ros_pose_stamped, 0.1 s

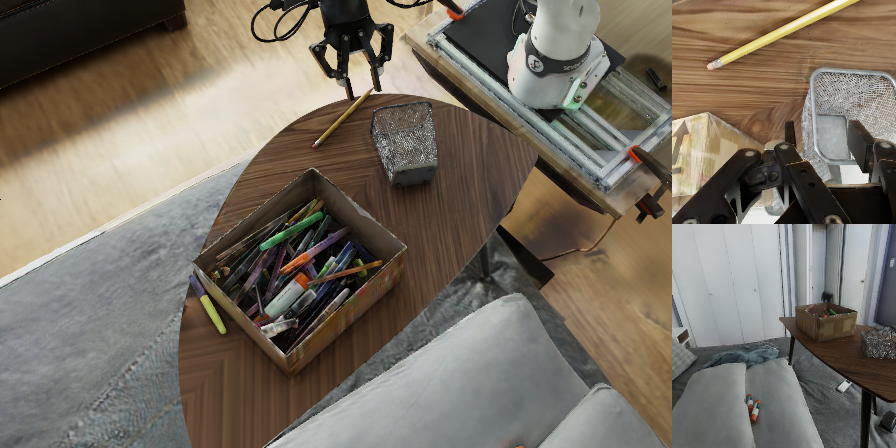R 421 -96 92, 23 63 -75, -93 36 2, 44. Camera 961 436 1075, -31 -34 -89, -75 66 1
pose: {position: {x: 0.4208, y: -0.0962, z: 0.0919}, orientation: {x: -0.524, y: 0.774, z: 0.210, w: 0.288}}
gripper: {position: 0.0440}

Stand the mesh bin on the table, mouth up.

pose: {position: {x: 0.4235, y: -0.0879, z: 0.0827}, orientation: {x: -0.523, y: 0.774, z: 0.210, w: 0.288}}
gripper: {position: 0.0446}
